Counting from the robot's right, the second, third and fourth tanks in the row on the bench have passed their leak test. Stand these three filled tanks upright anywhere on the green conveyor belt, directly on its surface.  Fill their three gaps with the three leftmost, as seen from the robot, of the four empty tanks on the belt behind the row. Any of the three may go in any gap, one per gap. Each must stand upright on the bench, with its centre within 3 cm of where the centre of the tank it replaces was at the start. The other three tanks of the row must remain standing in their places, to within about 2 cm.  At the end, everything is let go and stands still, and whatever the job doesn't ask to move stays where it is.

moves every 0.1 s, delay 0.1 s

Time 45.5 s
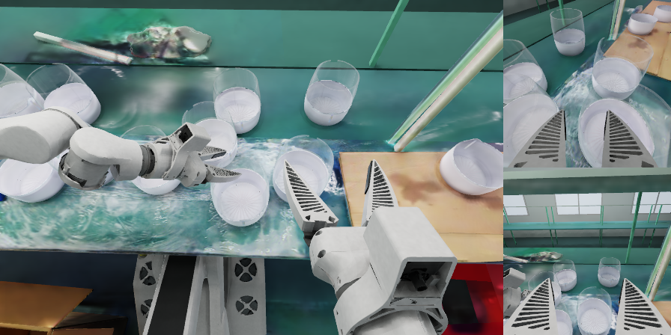C563 R529587290499536593600501501119e532612162 L487654327553576537554503416071e355577293 E500530

L502504502
L502505501
L502506500
L501504500
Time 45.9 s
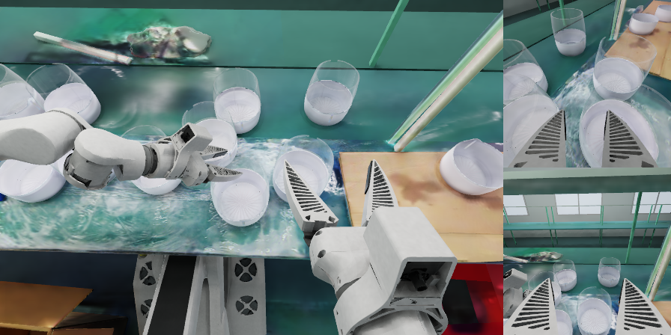C563 R529587290499536593600501501119e532612162 L488655329553576538554504416071e356577293 E500530

hold
hold
hold
hold
L499500501500501500460
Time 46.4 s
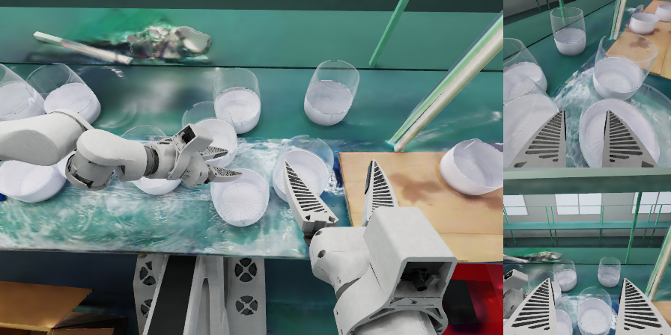C563 R529587290499536593600501501119e532612162 L488656329553576538554504416071e356578293 E500530

L499500503500501500460
L496500505500500500460
L496500505501500500473
L496500504501500500481
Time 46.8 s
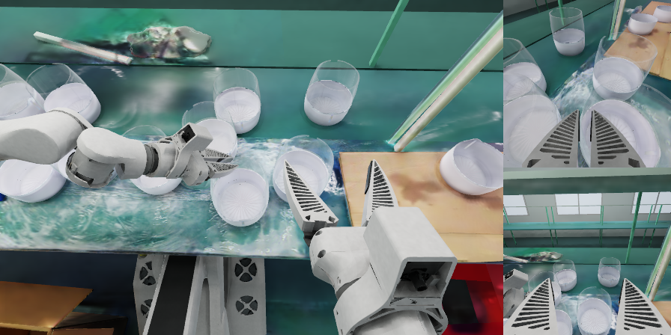C563 R529587290499536593600501501119e532612162 L488656329554576537553503415016e356578293 E500530

L497500502500499501488
L497500502500499501488
L498500502500500501488
L499498502
